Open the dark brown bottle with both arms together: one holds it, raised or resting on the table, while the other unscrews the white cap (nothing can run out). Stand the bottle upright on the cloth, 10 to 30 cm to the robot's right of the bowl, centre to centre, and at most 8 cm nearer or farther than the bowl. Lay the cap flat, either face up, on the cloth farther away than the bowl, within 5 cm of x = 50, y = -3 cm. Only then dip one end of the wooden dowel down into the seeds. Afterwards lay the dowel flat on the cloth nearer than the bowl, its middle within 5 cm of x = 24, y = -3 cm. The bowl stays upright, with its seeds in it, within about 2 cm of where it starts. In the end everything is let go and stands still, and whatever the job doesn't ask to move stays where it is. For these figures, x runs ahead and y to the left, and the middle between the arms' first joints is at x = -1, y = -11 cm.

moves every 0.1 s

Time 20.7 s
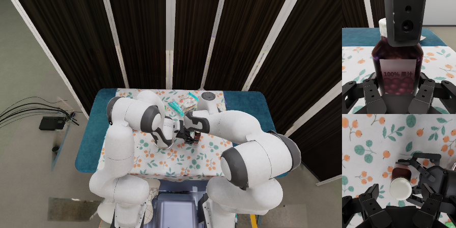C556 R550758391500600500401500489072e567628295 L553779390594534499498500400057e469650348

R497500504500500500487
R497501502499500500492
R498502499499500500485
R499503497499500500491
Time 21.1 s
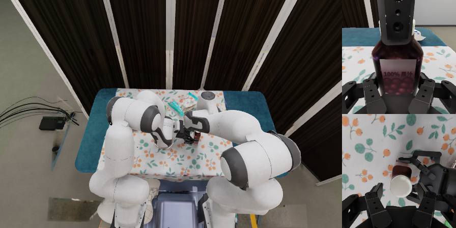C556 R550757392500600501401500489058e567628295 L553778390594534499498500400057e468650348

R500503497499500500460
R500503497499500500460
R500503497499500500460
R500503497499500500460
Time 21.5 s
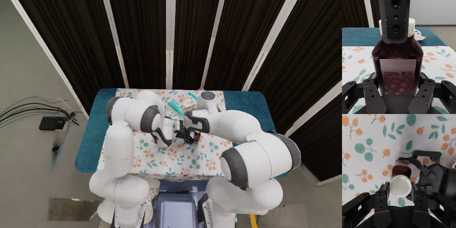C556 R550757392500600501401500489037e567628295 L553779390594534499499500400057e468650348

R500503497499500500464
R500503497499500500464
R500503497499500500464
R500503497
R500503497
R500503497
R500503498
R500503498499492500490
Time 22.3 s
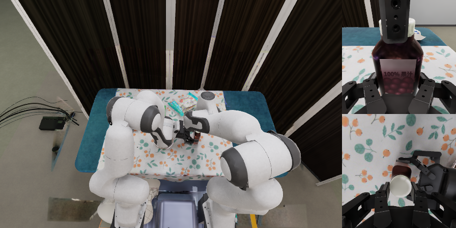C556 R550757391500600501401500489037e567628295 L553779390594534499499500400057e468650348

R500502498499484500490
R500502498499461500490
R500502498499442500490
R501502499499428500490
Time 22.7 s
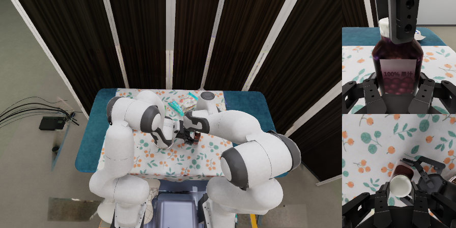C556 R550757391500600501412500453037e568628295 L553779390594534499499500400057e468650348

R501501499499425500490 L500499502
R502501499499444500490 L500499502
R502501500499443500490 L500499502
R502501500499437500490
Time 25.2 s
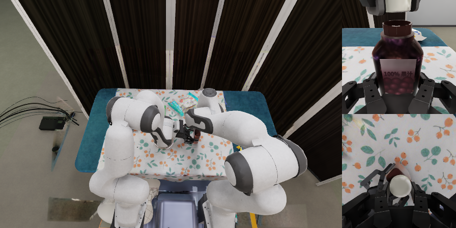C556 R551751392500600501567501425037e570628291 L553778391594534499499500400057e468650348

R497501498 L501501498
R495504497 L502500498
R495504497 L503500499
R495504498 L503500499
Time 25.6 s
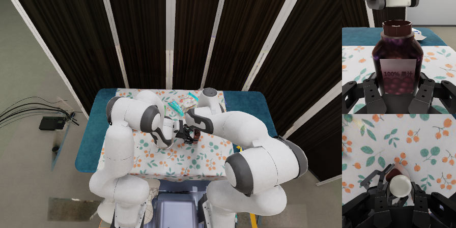C556 R551751391500600501567500426037e570628290 L552779391594534499499500400057e468650348

R495504499 L503500499
R496504499 L502500499
R498504500
R499504500
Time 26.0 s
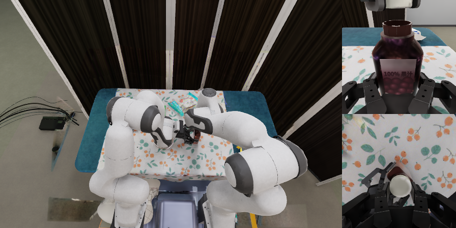C556 R550751391500600501567500426037e570628290 L553779390594534499499500400057e469650348

R500503501
R500503501
R500502502
R500501502
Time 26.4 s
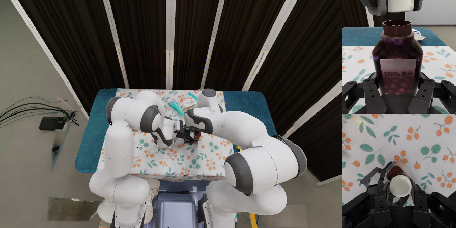C556 R550752390500600500567500426037e570628291 L553779390594534499499500400057e469650348

R500500503
R500500503
R500499503
R500499503 L500500501500500500528
R500499503 L500500501500500500528
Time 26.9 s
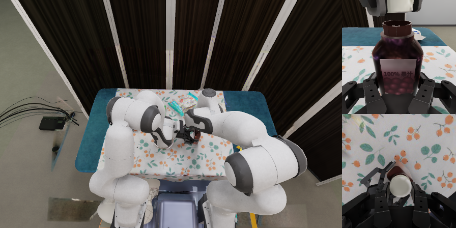C556 R550752391500600500567500426037e570628291 L553779390594534499499500400061e469650348

R500500502 L500500501500500500528
L500500500500500500520
L499502499499500500509
L498503499
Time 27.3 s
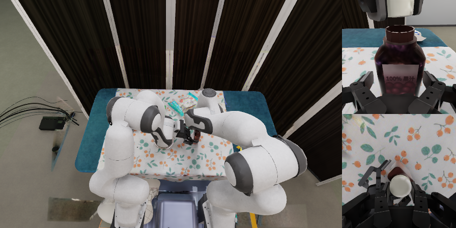C556 R550752391500600500567501425037e570628291 L554778391594534499498501400085e469650347

L498503498
L498503498
L498503498
L498503498
L498503499
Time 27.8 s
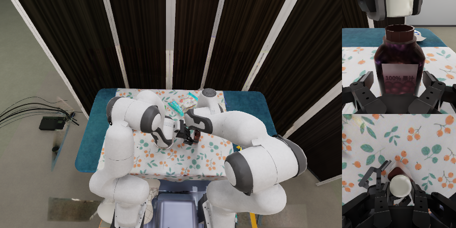C556 R550752391500600500567501425037e570628291 L553778390594534499499500400085e468650347

L498503499
L489497500
L479493500
R495498502500498499490 L467486500
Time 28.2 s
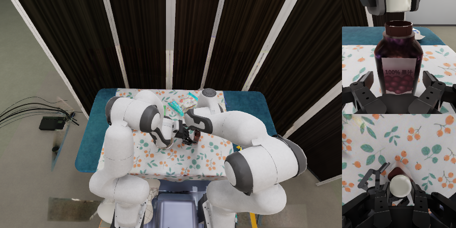C556 R550752391500600500567501425037e570628291 L550779390594535498498499400085e467650347

R490497504500496499490 L458479500
R488496505499495499490 L459475499
R483496507499492499490 L457472497501499501500
R480495509499490499490 L457473494501499503500
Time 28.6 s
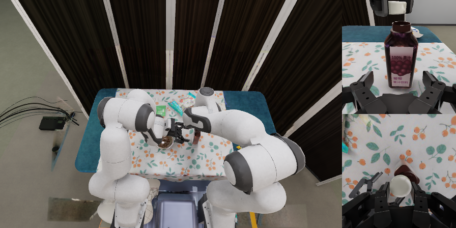C556 R546751393499600502569502428037e569628293 L538776392593536498498499400085e462646344

R477495509498487499490 L457473493501500504500
R473497510498485498490 L456474492501500504500
R470499510498484498490 L455475492501499505500
R469501511498483498490 L454476492500499505500
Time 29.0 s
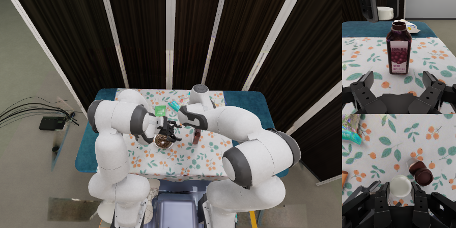C556 R537750397498600502577503436037e569629297 L524771391591542498498499400085e458640337

R478502508498487497490 L467480493500499504500
R477504509498486497490 L467480493501499504500
R474506511498485497490 L465480493501500504500
R469507513498483497490 L459480493501500505500
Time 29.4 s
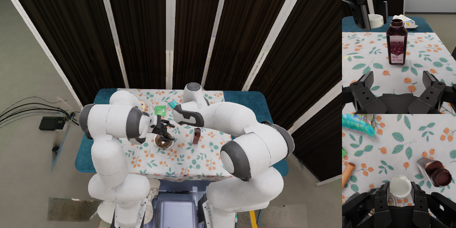C556 R529751401498600502584503445037e568630304 L512768390588547498498499400085e455636331

R475505510498486497490 L468482495501499504500
R474506511498486497490 L466481495501499504500
R473507512498485497490 L465481493501499505500
R469507514499483497490 L460480493501500506500
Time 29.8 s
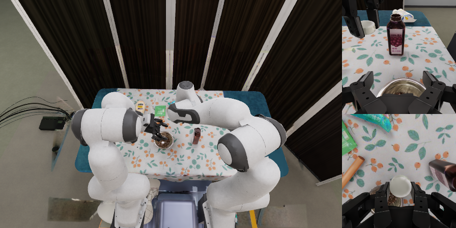C556 R520753405497600501589503455037e567632311 L501765389585552497498499400085e452633325

R476505511499486497490 L469482495501499504500
R474506511499486497490 L468481495501499504500
R473507512499484496490 L466481493501499504500
R469507514499483496490 L461480493501499505500
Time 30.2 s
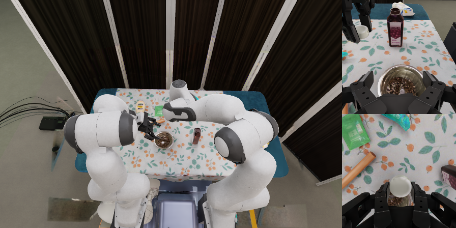C556 R511755409497600501594503466037e566635319 L489763389582558498498499400085e450631319

R476505511499486496490 L470482494501499503500
R476510512499485496490 L469481494501499503500
R477514513499484496490 L468481493501500504500
R474517514500483496490 L463480493500500505500
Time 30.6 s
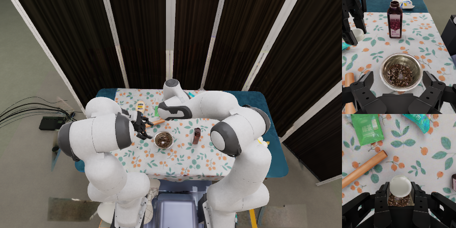C556 R503759413497600501597503478037e564639326 L477760388578563498498499400085e448630314

R479514510499486496490 L472481494
R484520508499487496490 L471480495501499502500
R489525507500487496490 L469480495501500503500
R491530506500486496490 L463480495501500504500
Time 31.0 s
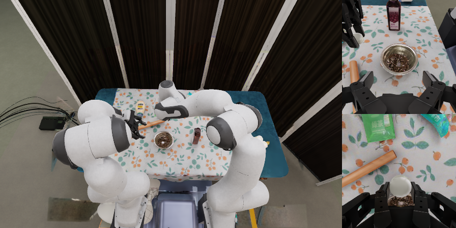C556 R497765415497600499599502488037e562644333 L466757387574567498498499400085e446629309

R494523505501488497490 L472482497501500503500
R495526506502489498490 L470480498501499503500
R498528506502490498490 L468480498501500504500
R500532505503489497490 L463479497501500504500
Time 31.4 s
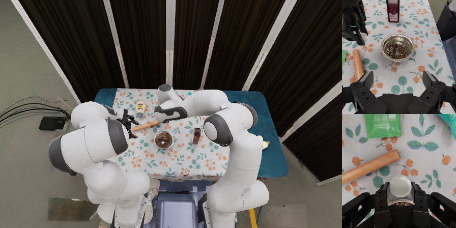C556 R496774415497600498600503495037e561649339 L455754386570572498498499400085e445628305

R501525504503491497490 L472481499
R501524504503492497490 L470481499501500503500
R501523504503494497490 L468482498501500504500
R501524505503494497490 L463480498501500505500
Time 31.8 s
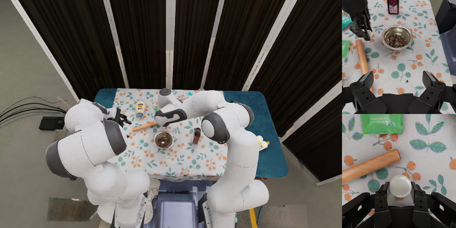C556 R496782415497600498600503498037e560652342 L444752385565576498499499400085e444628303

R501518505503495497490 L473482499
R501515505503495497490 L471481498501500503500
R501512506503496497490 L468481497500501503500
R501511506503496497490 L463480497500501504500
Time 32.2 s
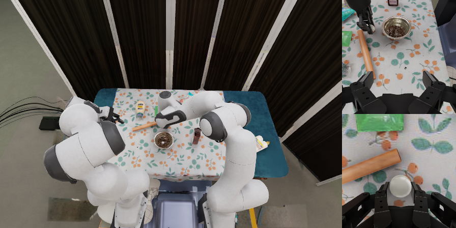C556 R496788415497600497600503500037e559655345 L432749384561580499499499400085e444628301

R501508506503496497490 L472482499
R501507505503497497490 L470483499501500503500
R501507505503497497490 L468484499501500504500
R501507505503497497490 L463483498500501505500
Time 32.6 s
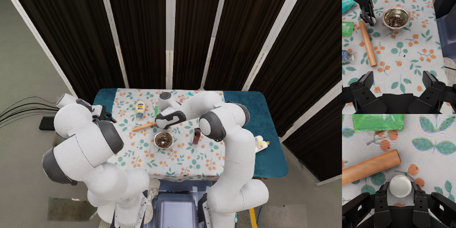C556 R496791415497600497600503500037e558657346 L421745384556583499499499400085e443628301

R501505505503497497490 L472484499500501503500
R501504505503497497490 L470484499500500503500
R501504505503497497490 L467485499500501504500
R501503505504497497490 L469487500500501503500
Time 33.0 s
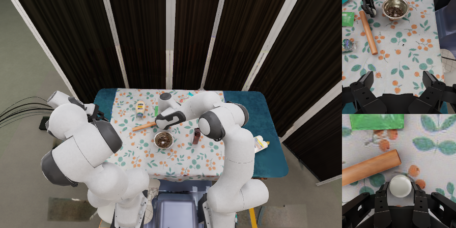C556 R496792415497600497600503500037e558658347 L410742383550586499499500400085e442628300

R501503505504497497490 L480489501
R501503504504497497490 L491494503
R501503504503497497490 L499498503
R501503504503497497490 L502500503
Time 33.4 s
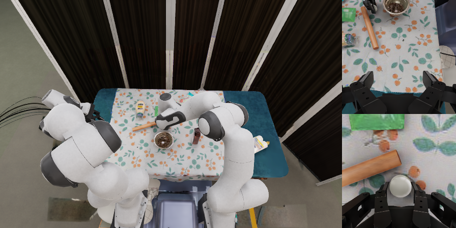C556 R496793415497600497600503500036e558658347 L406740383549587500500500400085e442628300

R501503504503497497518 L502499503
R501503504503497497518 L502499503
R501503504503497497518 L501498504
R501503504503497497512 L501499504
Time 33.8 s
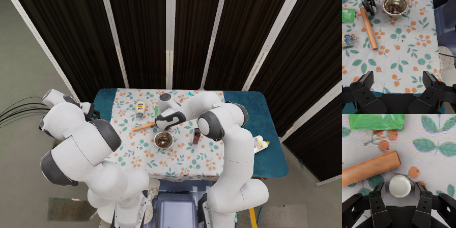C556 R496793416498600498600502501054e557658347 L406740383550587499500499400085e441628301

R500501503503498497500 L501500503
R500499502 L501500502
R500499502
R501499502
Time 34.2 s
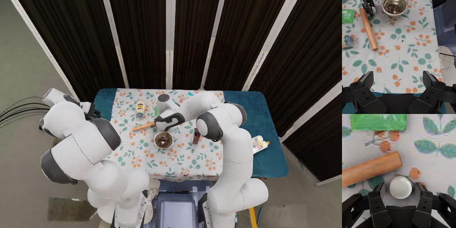C556 R496794416500600500600500502054e556658347 L406740383550587498498499400085e441628302

R501499502
R501499501
L502499501
L502499501
R501486501 L502499501
R501474501 L502499501
R496460500501506500500 L502499501
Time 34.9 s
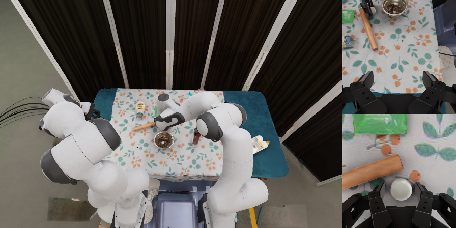C556 R495792418500600501600500502054e556658346 L406740383550587498498499400085e441628302

R493449497502511499500 L502499501
R495455492501510499500 L502499501
R491463488501514498500
R488473486502518498500
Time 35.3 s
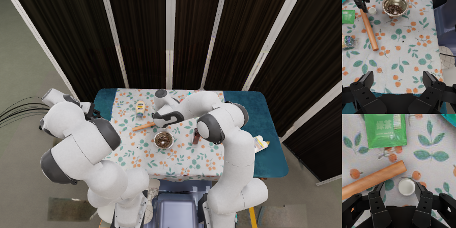C556 R492782420500600507600500490054e555654342 L406740384550586499498499400085e441628302

R486481486502522498500
R486485488503524497500
R486487491504525496500
R486487494504525496500
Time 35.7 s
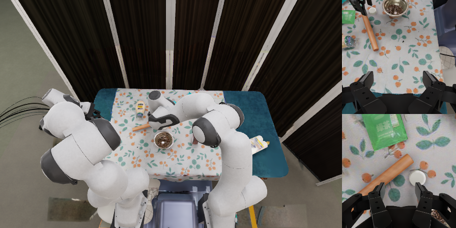C556 R485780418503599511594501466054e550653339 L406740384551586499498500400085e441628302

R487487495505525495500
R487488497505524495500
R487491498504524494500
R486493498504525494500
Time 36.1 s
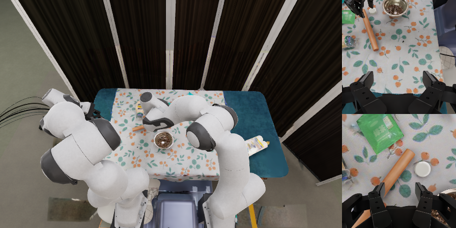C556 R479777417510598515582500443054e544654336 L406740384551586499498500400085e441628302

R484497500504525494500
R482501501504525494500
R482504501503525494500
R482505501503524493500
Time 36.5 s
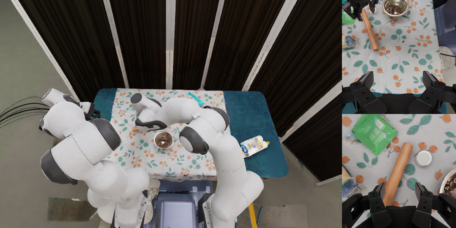C556 R473777417518597516565501424054e537657335 L406740384551586499498500400085e441628302

R488503502502517494500
R489502502501516495500
R492501502501515496500
R493500502500514496500
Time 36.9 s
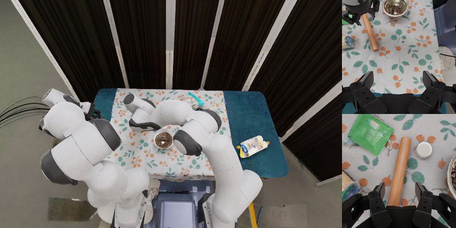C556 R469778418525596516552501415054e531662336 L407740383551586499498500400085e441628301

R494499500500512496500
R493499499499511496500
R493500498499512497500
R492500497499512497500
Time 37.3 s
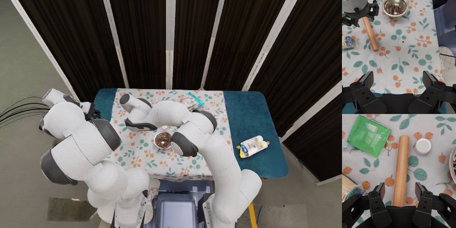C556 R467779419529594516543502410054e528666336 L407740383551586499498500400085e441628301

R493500497499511497500
R496499496498508498500
R498499495497505499500
R500498495496503500500
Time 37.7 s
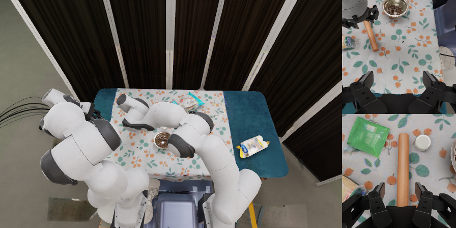C556 R465780419532593516537503407054e526669337 L407740383551586499498500400085e441628301

R502497494496503500500
R503496494496503500500
R502497494496502500500
R501498496497501500500
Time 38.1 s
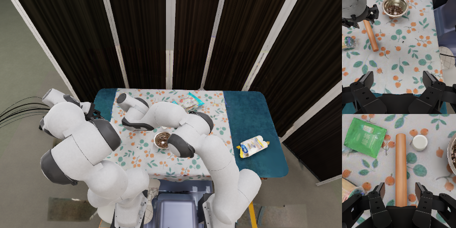C556 R465779419532594513535501406054e526669337 L407740383551586499498500400085e441628301

R500498497
hold
hold
hold
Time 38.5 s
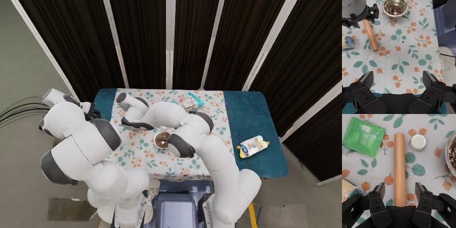C556 R465779418532594512535500406054e526669337 L407740383551586499498500400085e441628301

hold
R502507501500500500494
R503514501500500500494
R505522502500500500494
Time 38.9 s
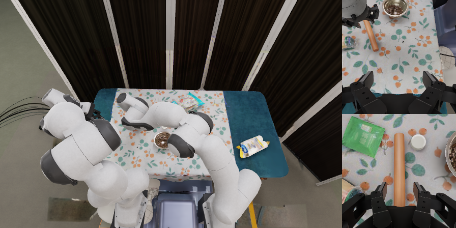C556 R466780418533594512535499406048e526670337 L407740384551586499498500400085e441628301

R506526503
R505527505
R502522506
R501518506501500502494
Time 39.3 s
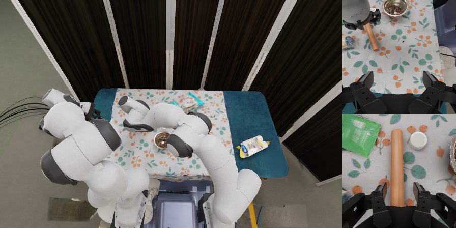C556 R468786417534593510535498406048e525673338 L407740384550586499498500400085e441628301

R500514506502500502494
R499512507502500502495
R499512507502500502500
R499513507502500502500
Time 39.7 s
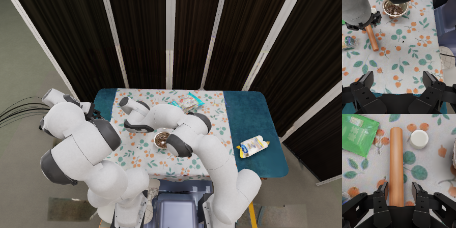C556 R468789417534593510535497406042e524674339 L407740384550586499498500400085e441628301

R499514507502500503500
R498512507502500503500
R498509507502500502500
R498507506502500502500
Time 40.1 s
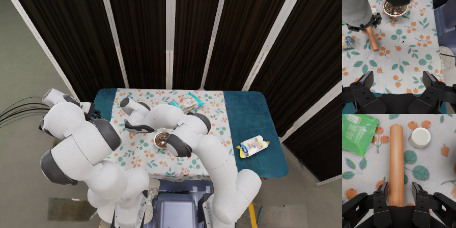C556 R469791418534594510535497406042e524675339 L407740384550586499498500400085e441628301

R497505506502500502500
R497504506503500502500
R497504506503500502500
R498504505
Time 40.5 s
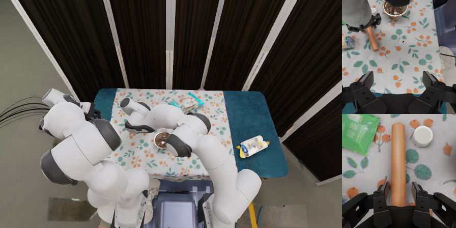C556 R468792418533594511535498406042e524675339 L407740384550586499498500400085e441628301

R500503504
R501502502
hold
hold
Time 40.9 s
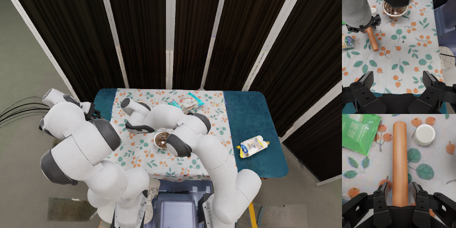C556 R468792419532594512535500406042e524675340 L407740384550586499498500400085e441628301

hold
hold
hold
hold
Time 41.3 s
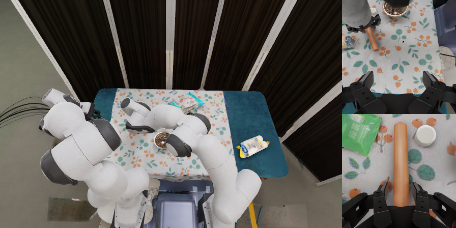C556 R468792420533594512535500406042e524676340 L407740384550586499498500400085e441628301

hold
R500500499499500500460
R500500499499500500460
R500500498499500500460
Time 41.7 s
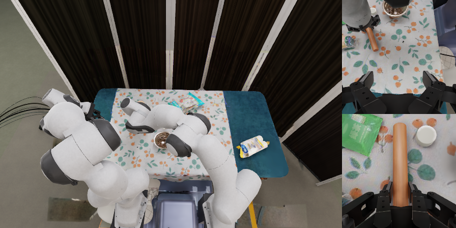C556 R468792420532594513535501406026e524675340 L407740384550586499498500400085e441628301

R501499496499500500473
R501499496499500500475
R502499496499500500475
R502499496499500500475
R502499496
R502499496
R502499496
R502499496
R501485496498499502490
